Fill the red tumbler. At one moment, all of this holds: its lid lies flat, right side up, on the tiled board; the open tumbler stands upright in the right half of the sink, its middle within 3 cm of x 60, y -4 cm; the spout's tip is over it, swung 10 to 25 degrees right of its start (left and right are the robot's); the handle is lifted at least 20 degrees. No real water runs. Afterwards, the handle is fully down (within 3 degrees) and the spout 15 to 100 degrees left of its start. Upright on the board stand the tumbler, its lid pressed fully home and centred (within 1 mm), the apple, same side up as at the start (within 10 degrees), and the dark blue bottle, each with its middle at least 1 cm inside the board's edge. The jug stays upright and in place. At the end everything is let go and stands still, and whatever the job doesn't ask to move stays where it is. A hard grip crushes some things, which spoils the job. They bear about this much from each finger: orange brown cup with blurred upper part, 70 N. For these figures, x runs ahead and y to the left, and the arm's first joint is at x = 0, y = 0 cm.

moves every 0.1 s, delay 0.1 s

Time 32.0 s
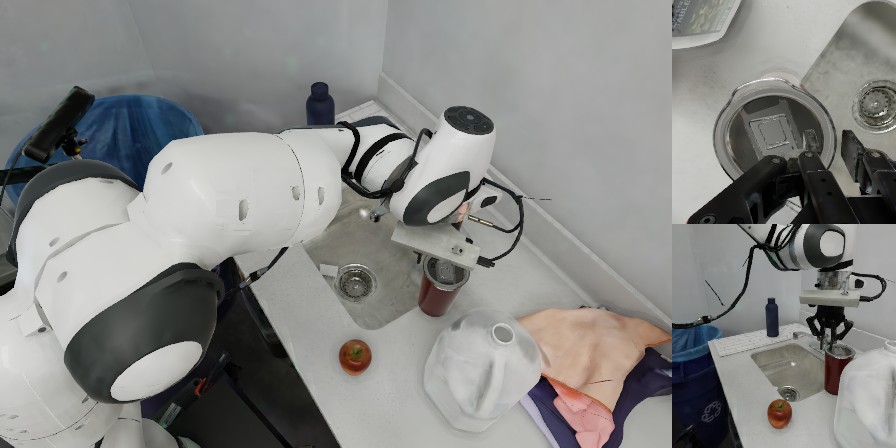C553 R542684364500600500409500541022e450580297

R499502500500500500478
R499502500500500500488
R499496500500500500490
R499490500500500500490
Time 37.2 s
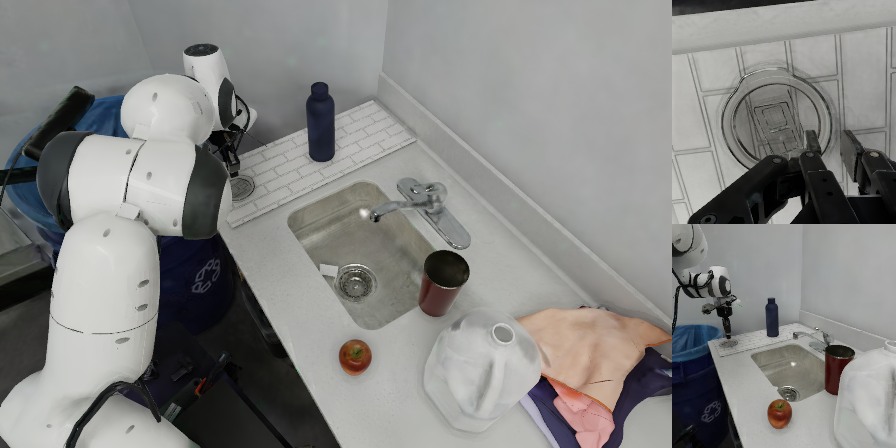C553 R431709451500600500456500590022e437600339

R535468470
R542472465
R544473461
R543472462
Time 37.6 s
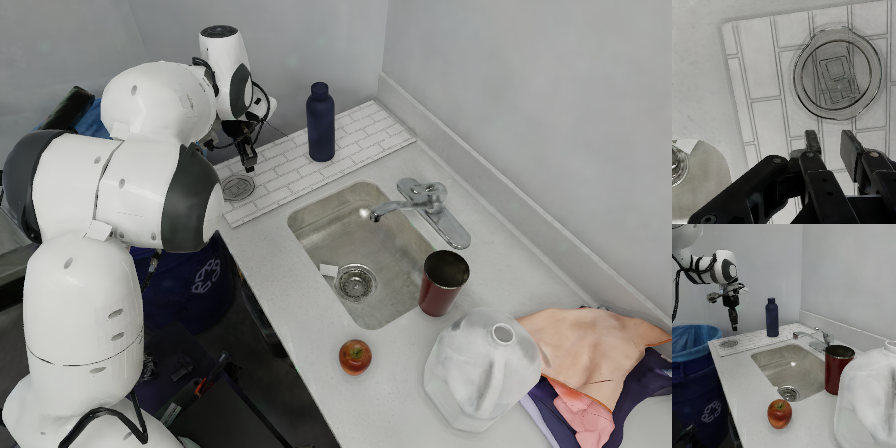C553 R446695440500600499457500590022e438590327

R543472462
R544472463
R545474462
R544476462
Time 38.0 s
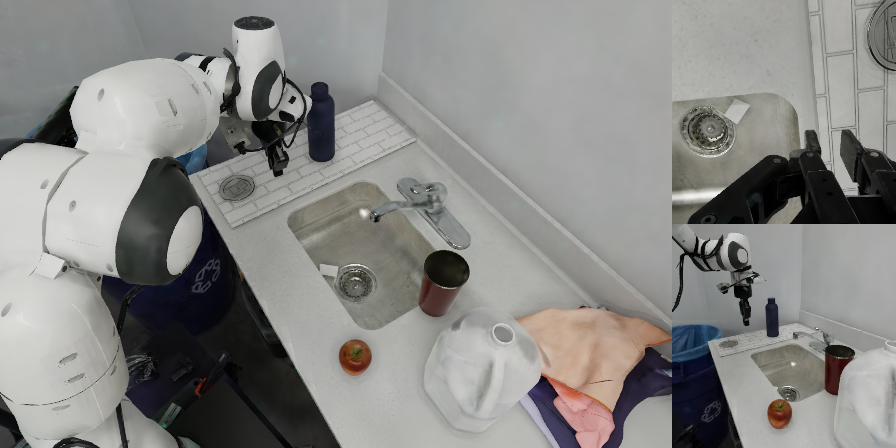C553 R466683425500600500457500590022e437582314

R545479462500497500500
R546481461500495500500
R547486460500493500500
R548489460500492500500
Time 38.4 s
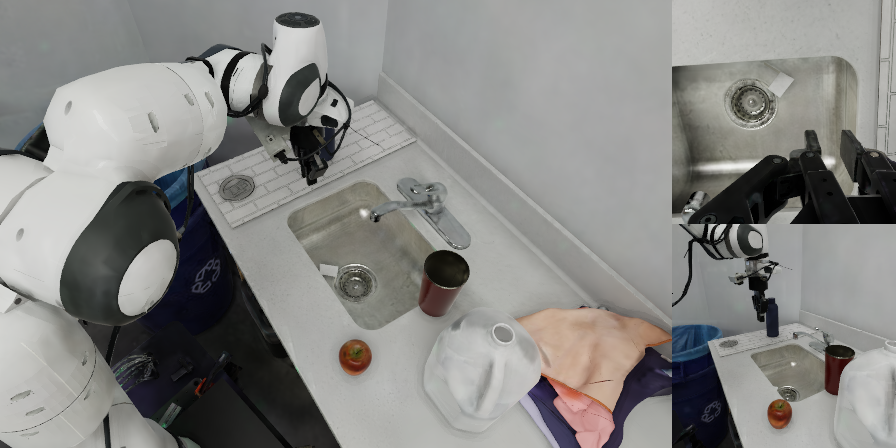C553 R489674408500600499451501587022e436578305

R548494460500490501505
R548497460500489501505
R550501460501488501507
R549502461501487500500
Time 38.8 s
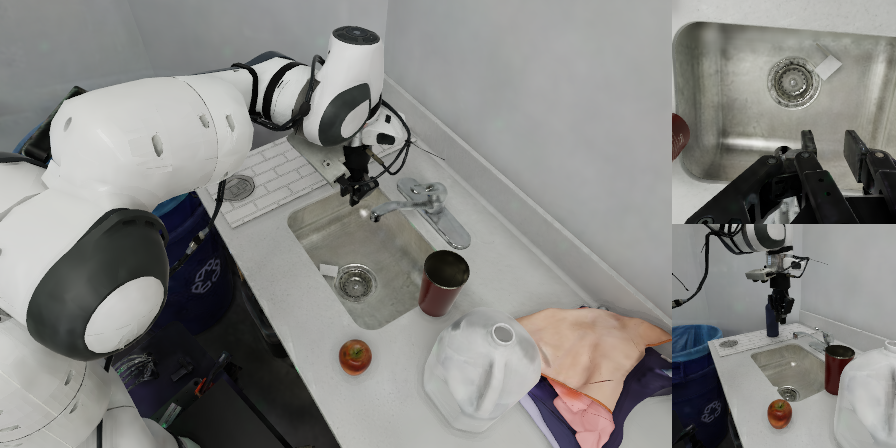C553 R507672393500600499440500580028e437577301

R549504461501486500505
R549505462500486500500
R551505462500486500505
R552504462500486500500
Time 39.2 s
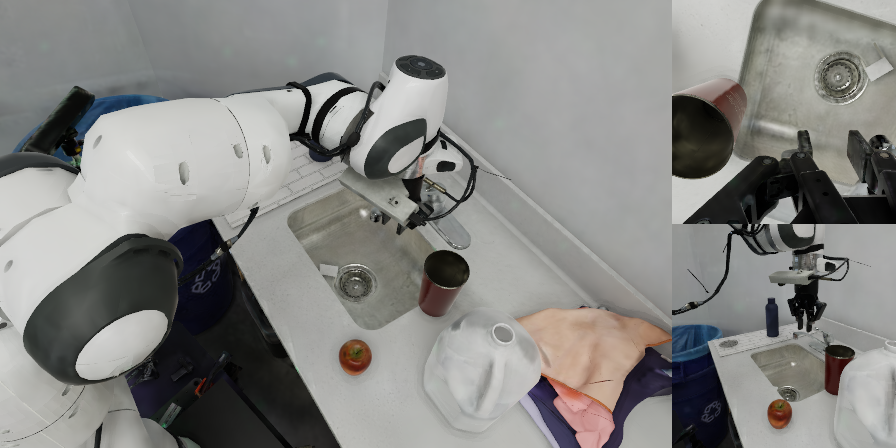C553 R528673377500600500425500566033e442578299

R548503465500488500505
R543503469500489500500
R529502479500492500500
R519501486500495500500
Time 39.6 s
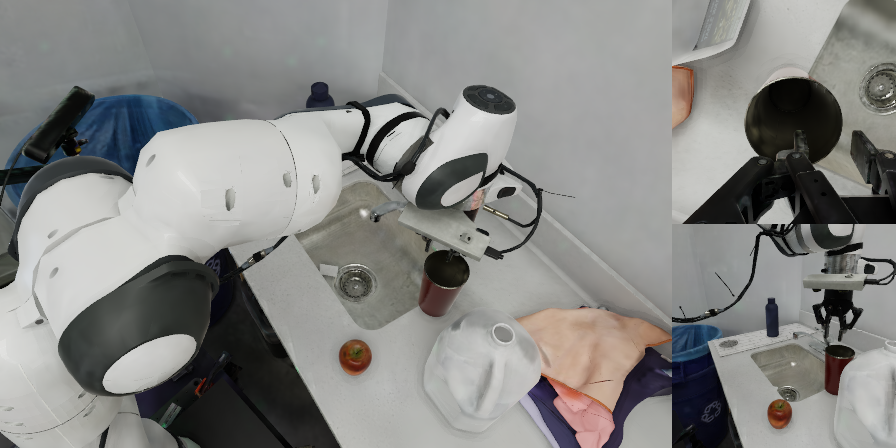C553 R547675363500600500415500552038e449580298

R507499495
R503499500
hold
hold
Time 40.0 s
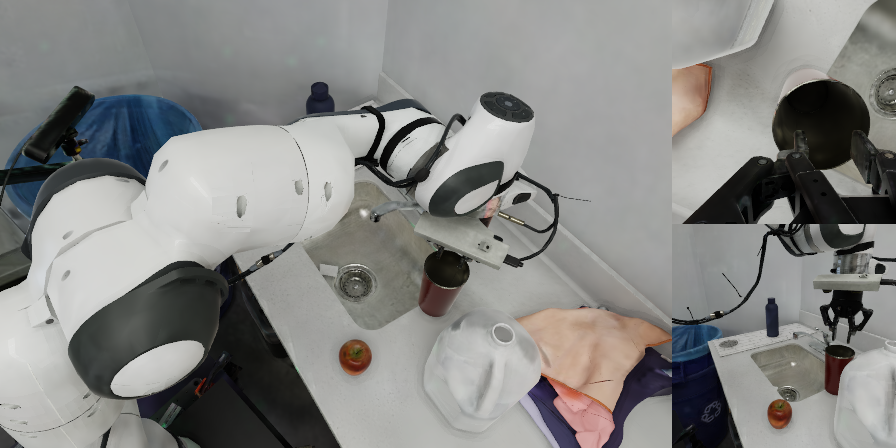C553 R551675360500600500413500549038e451581298

hold
hold
hold
R500512501
R501523501
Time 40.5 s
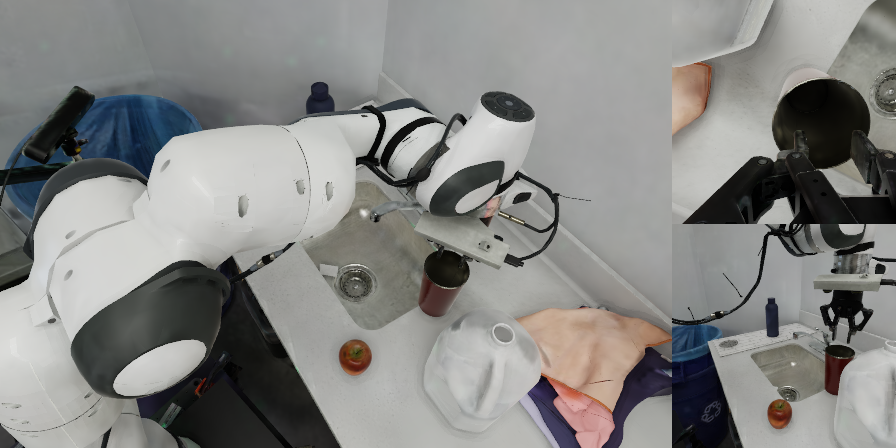C553 R551675360500600500413500549038e452581299

R502532501
R502531500
R500523499
R500517499
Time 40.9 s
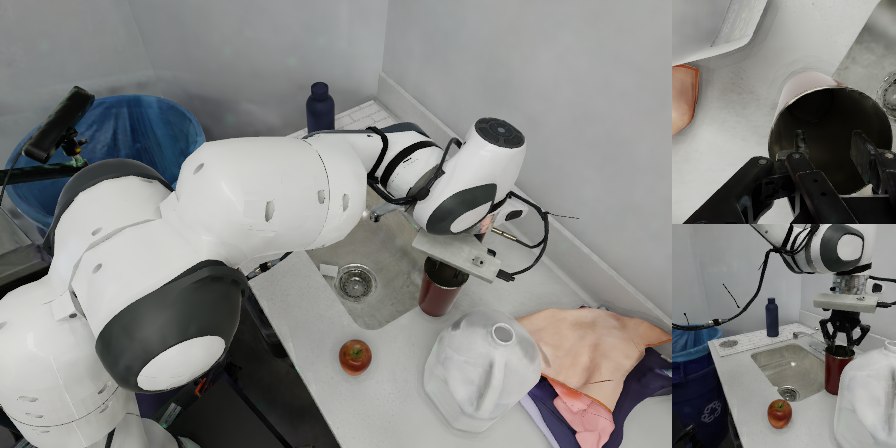C553 R551688361499600500413499549038e455583300

R501508499500500499540
R501503499499500499540
R501500499499500500540
R500500500499500500538
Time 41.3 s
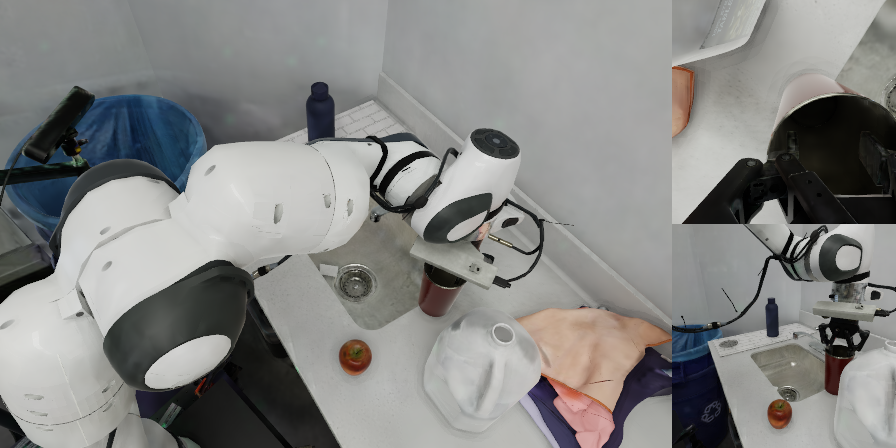C553 R551690361499600500413499549052e455583301

R500490499500500500531
R500481499500500499531
R500477499500500500531
R499480499500500500531
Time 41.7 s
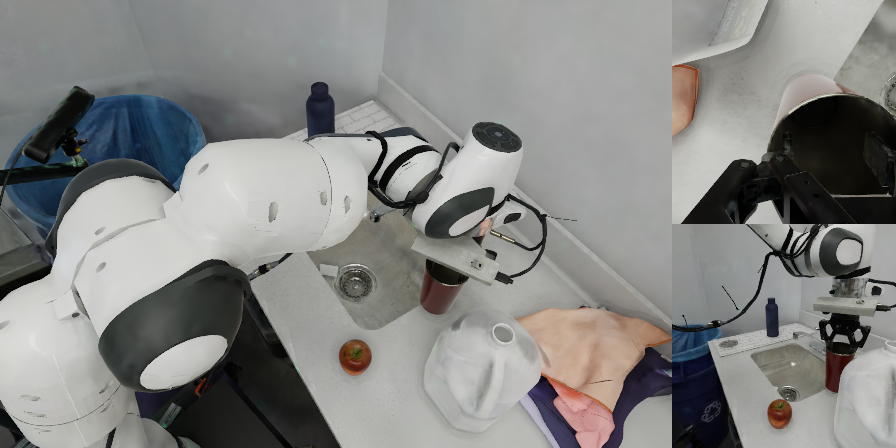C553 R551686361500600500413500549055e455583300

R500492500500500500531
R500497500500500500531
R499498500500500500531
R500498500500500500531
R500498500500500500531
R500498500500500500531
R500499500500500500531
R491499510500493500531
R481499520500486500531
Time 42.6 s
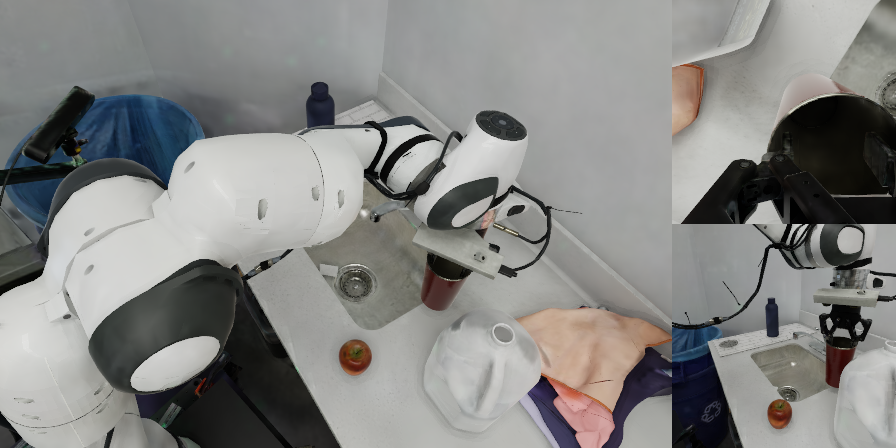C553 R551683361500600500412500548055e453582300

R468499535500479500531
R463500539500474499531
R469511534500478499531
R476522526500483500531
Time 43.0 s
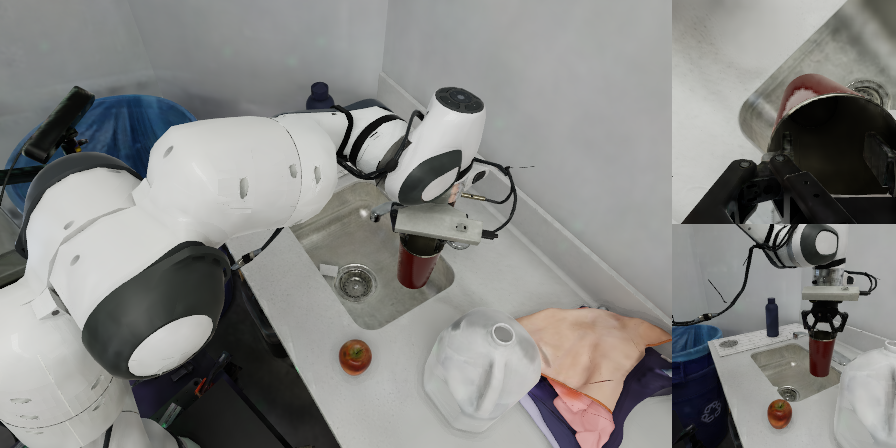C553 R537683375499600500402499518055e450581302

R489541513500489500531
R496552508500495499531
R500562502500498499531
R501563501500500499531
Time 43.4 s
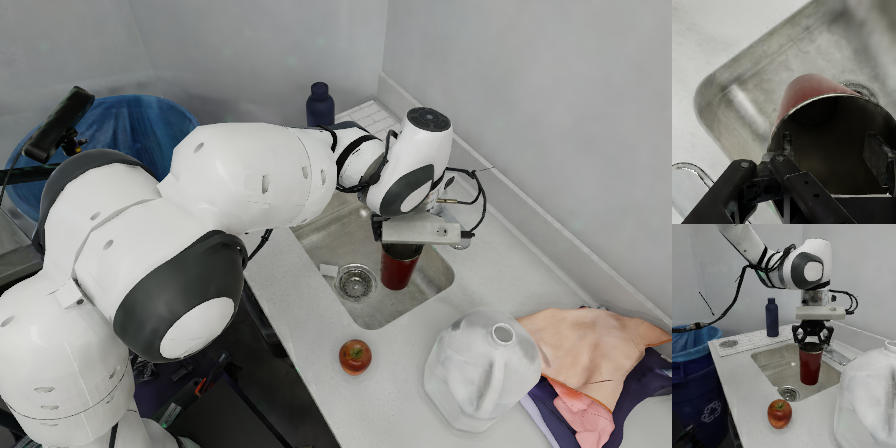C553 R532700380499600499400499504055e453584306

R502556500501500499531
R502549500500500499531
R501532500500500499531
R501520501500500499531
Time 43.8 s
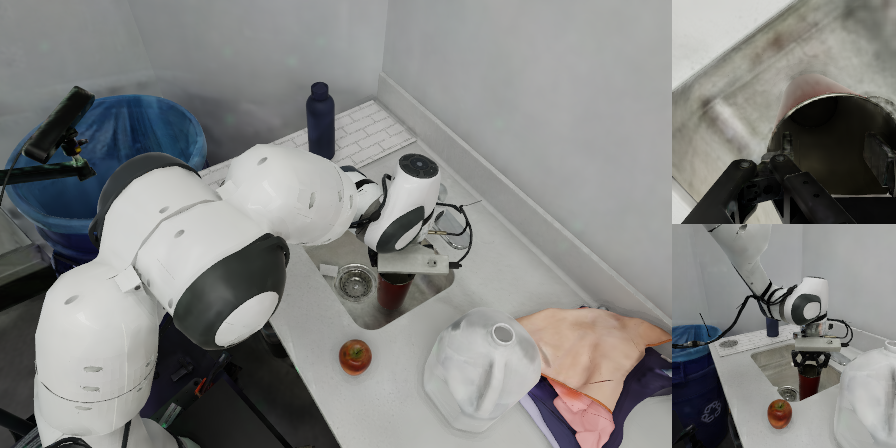C553 R532722380499600500400499504055e461591311

R501511502500500499531
R501511500500500500531
R501508501500500500484
R502503501500500500484
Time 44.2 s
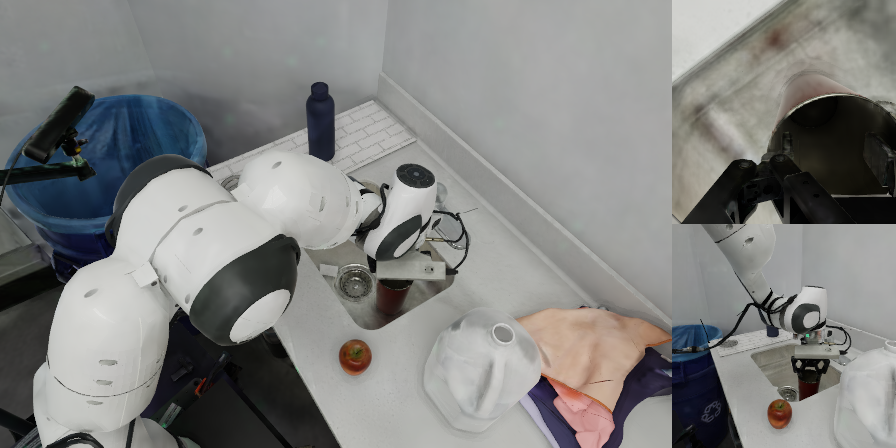C553 R532727380499600500400499504055e463593313

R501499501500500499484
hold
hold
hold
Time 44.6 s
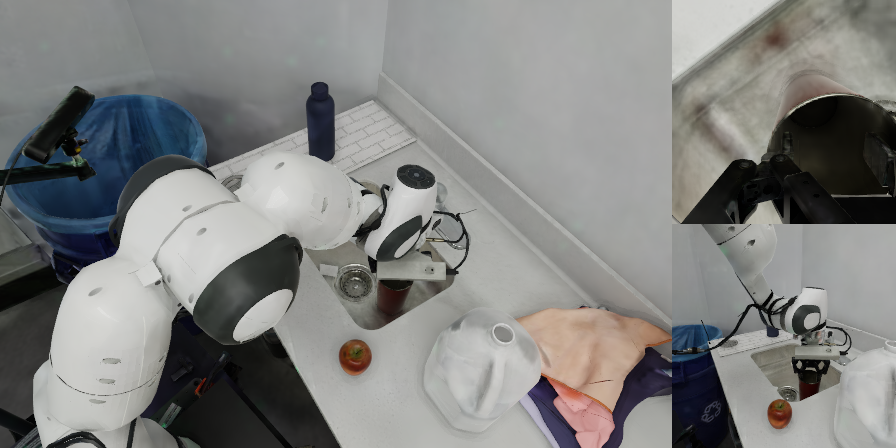C553 R532728381500600500400500504051e464594313

R499501499500500500493
R499502499
R500500500
hold
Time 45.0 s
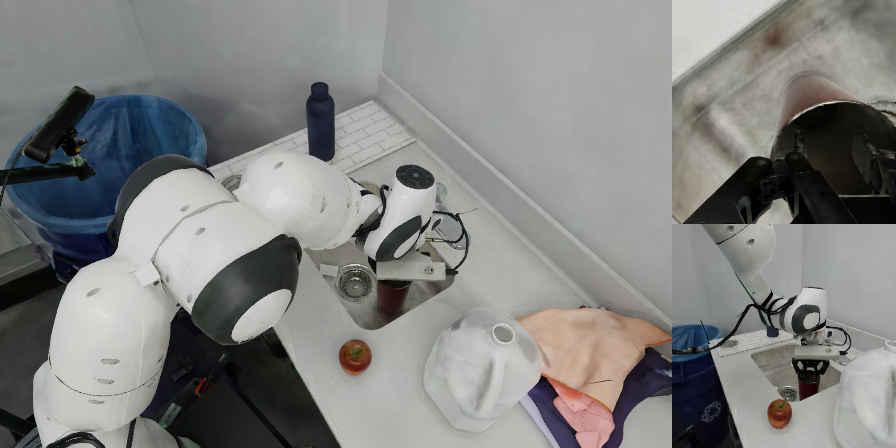C553 R532728380500600500400500504039e463593313

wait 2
R500486500
R500472500500502500500
R499452499500503501500
R497443500500504501500
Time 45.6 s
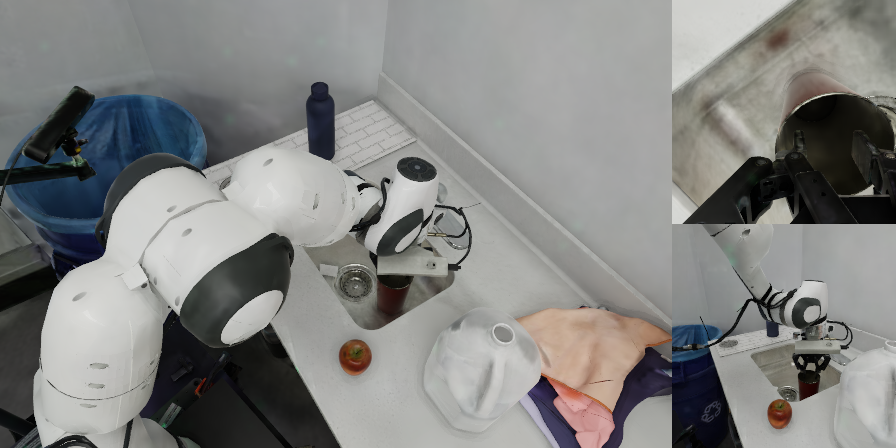C553 R533720380501600500400501506039e460590311

R498438500500504501500
R498438500500504501500
R498439501500504501500
R498441501500504501500
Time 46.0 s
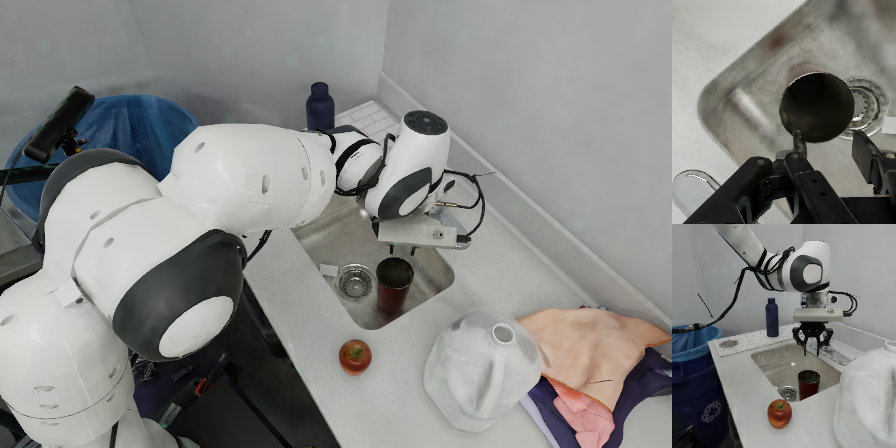C553 R533694380501600500401501512039e451583305

R497453503500506501500
R496463506500509502500
R493482514500516501500
R491491520500522501500
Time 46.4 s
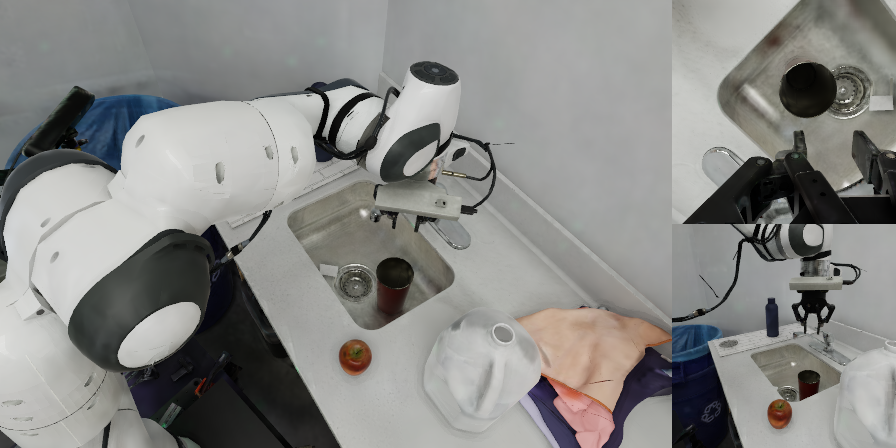C553 R532676382500600500403500524039e446580302

R487500526500528501508
R487502529499533501508
R488502528499531500509
R489501525499528500500
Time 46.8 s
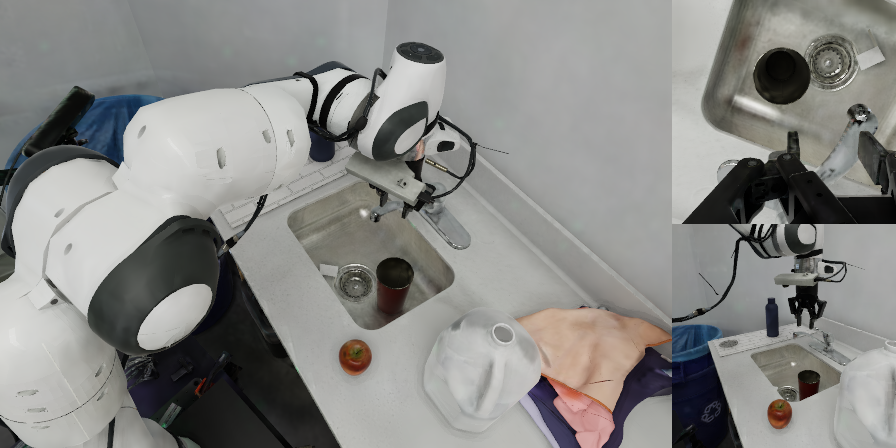C553 R526675392500600500422500563048e447581306

R493501516500520500500
R496500511500512501500
R498500505500506501500
R499500503
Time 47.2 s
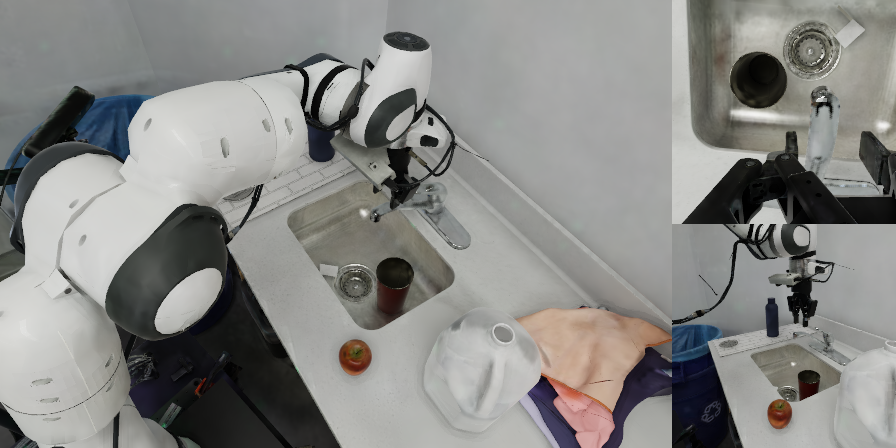C553 R523675398500600500441500581050e447583309

R500500501
hold
hold
hold
hold
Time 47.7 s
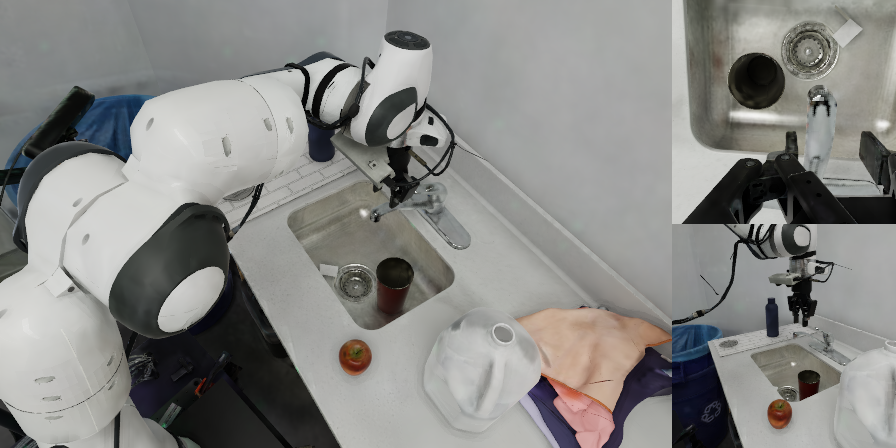C553 R523675398500600500442500581050e448583309

R500509500
R499517500
R500525501
R500525501
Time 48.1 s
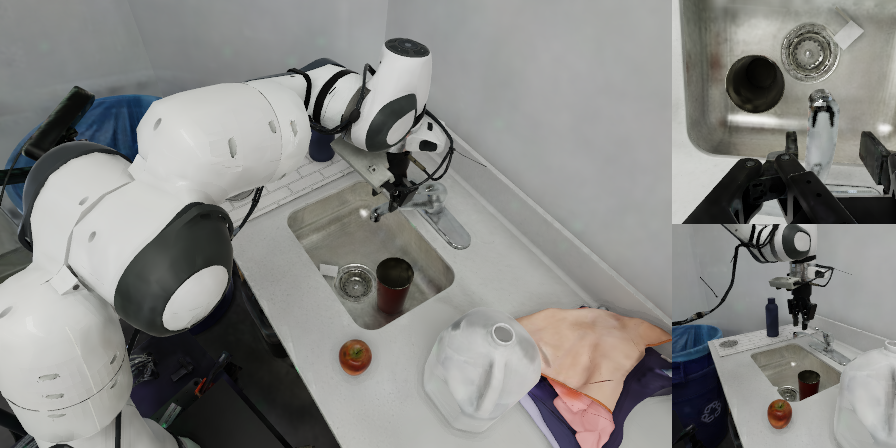C553 R523680398499600499442500581050e449583310

R501518500
R501513500
R501505500500500499460
R500502500500500499460
